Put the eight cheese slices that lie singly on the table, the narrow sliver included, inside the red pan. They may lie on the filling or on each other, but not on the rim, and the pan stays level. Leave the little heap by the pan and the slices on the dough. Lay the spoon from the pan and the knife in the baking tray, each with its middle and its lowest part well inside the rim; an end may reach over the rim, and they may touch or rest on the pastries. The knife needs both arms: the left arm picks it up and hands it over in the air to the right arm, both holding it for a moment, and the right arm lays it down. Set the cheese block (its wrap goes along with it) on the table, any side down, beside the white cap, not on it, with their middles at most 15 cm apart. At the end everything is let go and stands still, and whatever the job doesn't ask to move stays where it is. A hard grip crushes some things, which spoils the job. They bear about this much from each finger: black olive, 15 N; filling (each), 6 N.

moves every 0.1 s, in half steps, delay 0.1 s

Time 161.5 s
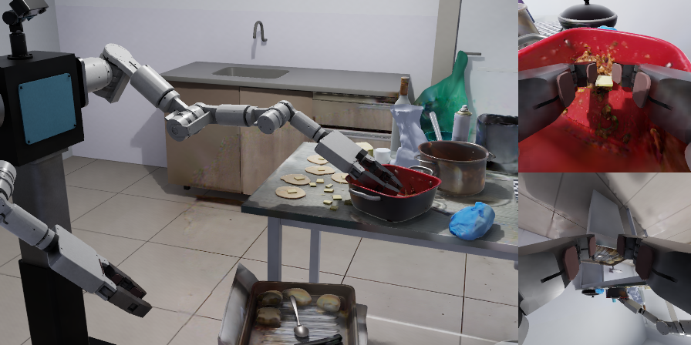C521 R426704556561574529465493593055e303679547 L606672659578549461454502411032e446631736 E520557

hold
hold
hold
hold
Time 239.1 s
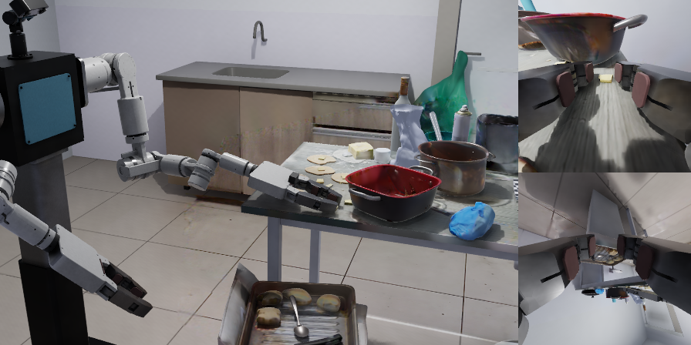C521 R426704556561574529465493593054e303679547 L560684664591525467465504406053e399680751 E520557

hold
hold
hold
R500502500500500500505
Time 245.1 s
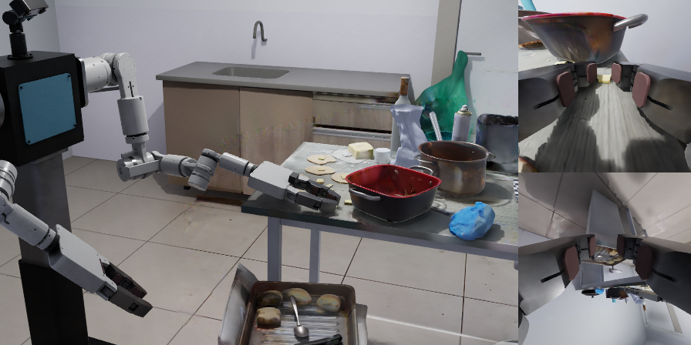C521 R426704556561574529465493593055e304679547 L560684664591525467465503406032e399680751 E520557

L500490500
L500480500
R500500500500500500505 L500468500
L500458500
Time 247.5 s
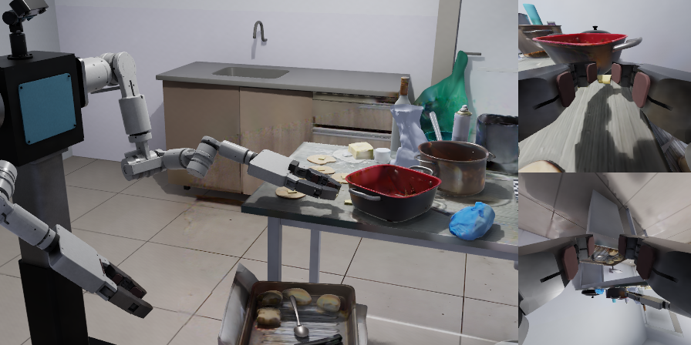C521 R426704556561574529465493593056e303679547 L560674664591526467466503406032e403678751 E520557

hold
hold
hold
hold
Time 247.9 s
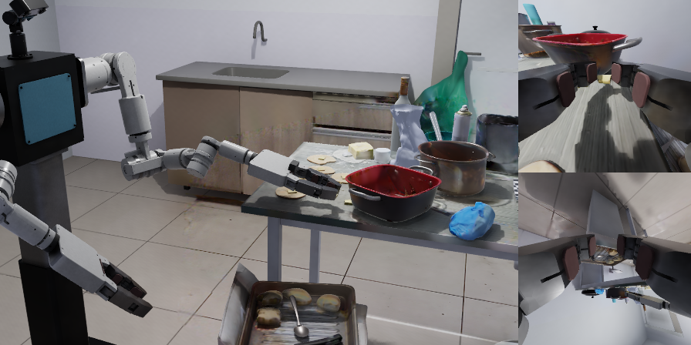C521 R426704556561574529465493593055e303679547 L560674664591526467466503406032e403678751 E520557

hold
hold
hold
hold
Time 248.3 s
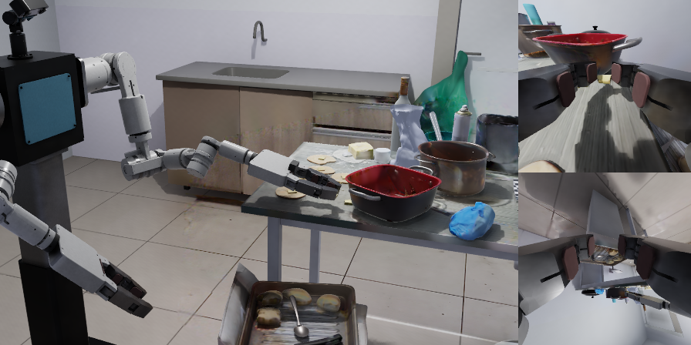C521 R426705556561574529465493593058e304679547 L560674664591526467466503406032e403678751 E520557

hold
hold
hold
hold
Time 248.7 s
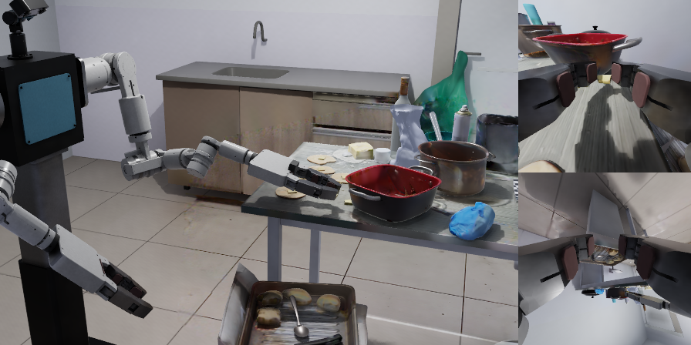C521 R426704556561574529465493593057e303679547 L560674664591526467466503406032e403678751 E520557

hold
hold
hold
hold
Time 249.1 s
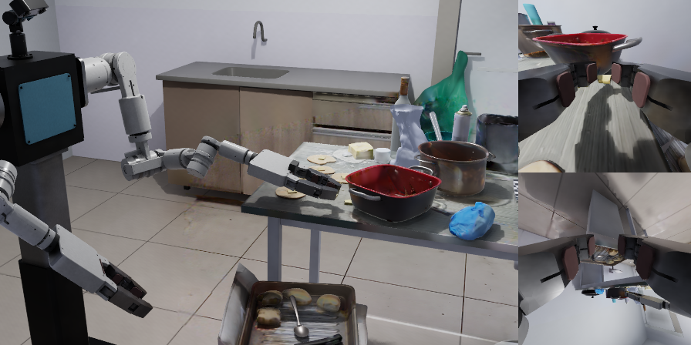C521 R426704556561574529465493593055e303679547 L560674664591526467466503406032e403678751 E520557

R500502500500500500505
hold
hold
R500500500500500500506
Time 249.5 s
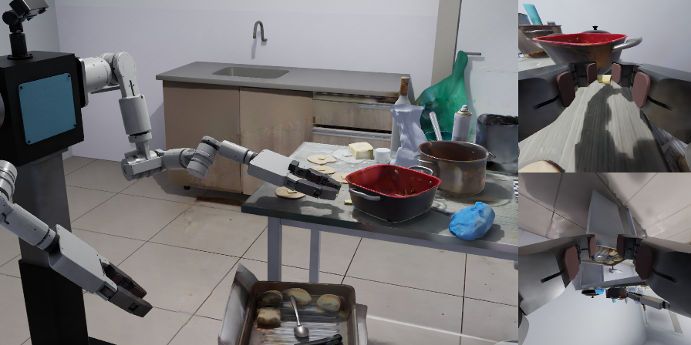C521 R426704556561574529465493593055e303679547 L560674664591526467466503406032e403678751 E520557

hold
hold
R500500500500500500505
hold
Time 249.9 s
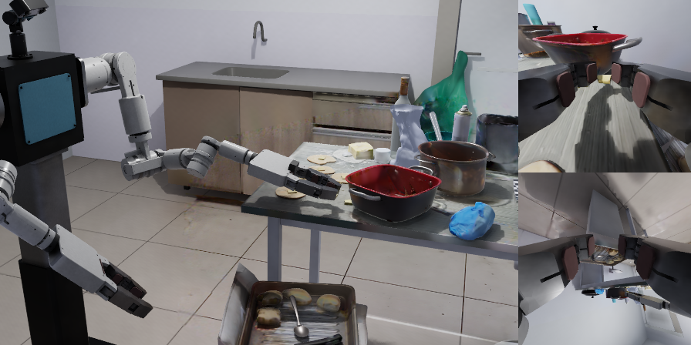C521 R426704556561574529465493593058e303679547 L560674664591526467466503406032e403678751 E520557

hold
hold
hold
hold
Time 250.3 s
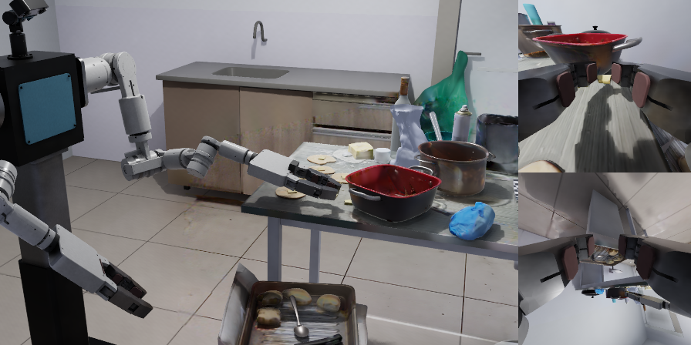C521 R426704556561574529465493593056e303679547 L560674664591526467466503406032e403678751 E520557

hold
hold
hold
hold
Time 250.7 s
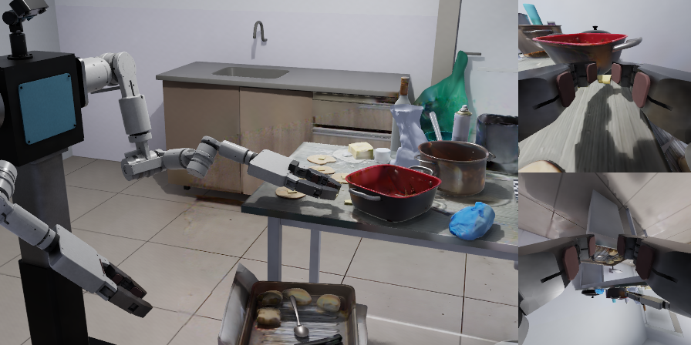C521 R426704556561574529465493593054e303679547 L560674664591526467466503406032e403678751 E520557

hold
hold
hold
R500500500500500500505
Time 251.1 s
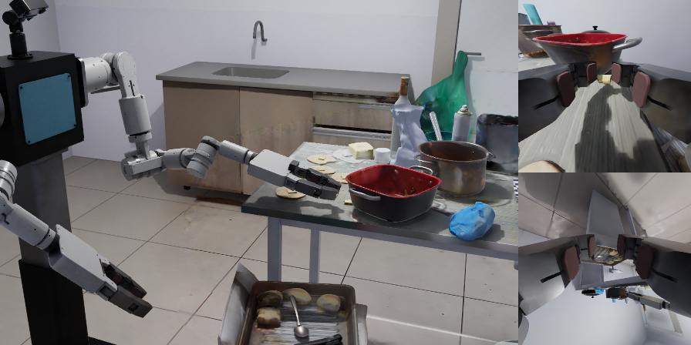C521 R426705556561574529465493593056e303679547 L560674664591526467466503406032e403678751 E520557

hold
hold
R500502502500500500506
hold
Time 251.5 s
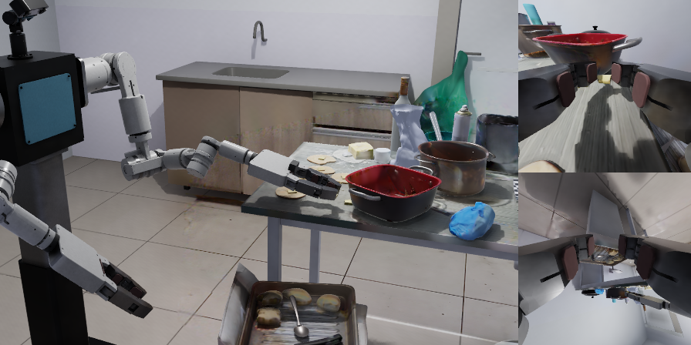C521 R426705556561574529465493593058e303679547 L560674664591526467466503406032e403678751 E520557

L492488500
R500500498500500500506 L488474501500500502500
L480442503500502506500
L474414508503502510500
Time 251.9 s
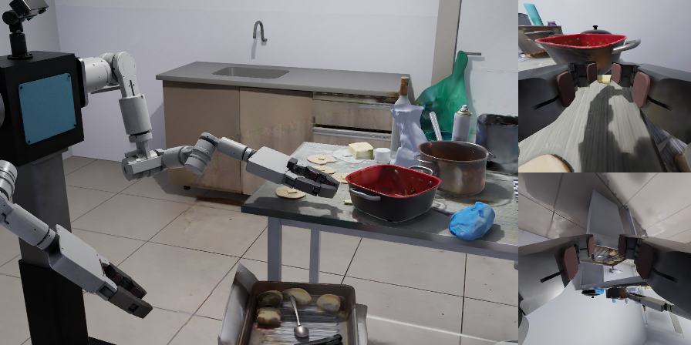C521 R426705556561574529465493593056e303679547 L558671665590528468465503406032e405677751 E520557

L496398526503502510500
L518396541503502512500
L555416549505502514500
L583434543505504514500
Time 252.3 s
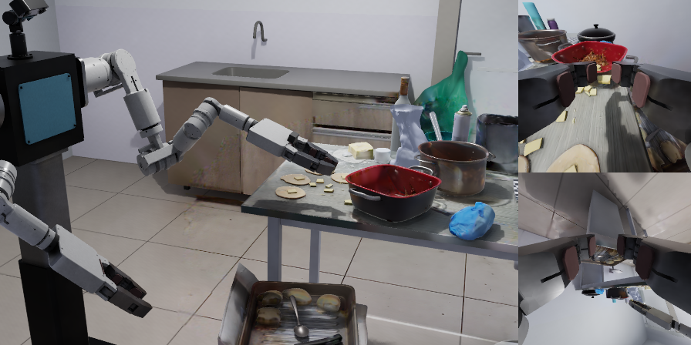C521 R426705556561574529465493593055e303679547 L559654671587538467463502407032e420668751 E520557

L599486518505504510500
L603524488502504504500
L601556474502504504500
L596560470502504504500
